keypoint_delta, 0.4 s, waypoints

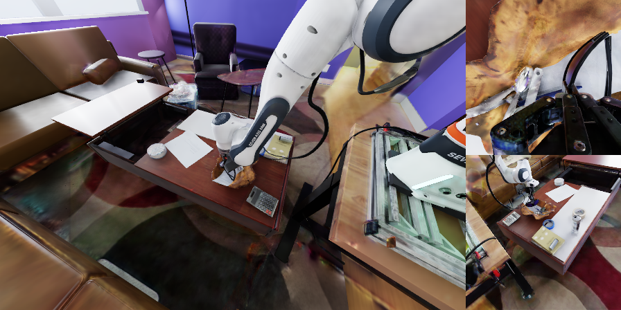R 20 612 429, 15 99 7, -85 17 -50, 1. Camera 686, 3 76 65, 100 -4 0

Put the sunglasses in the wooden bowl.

R495520499497500502504498507
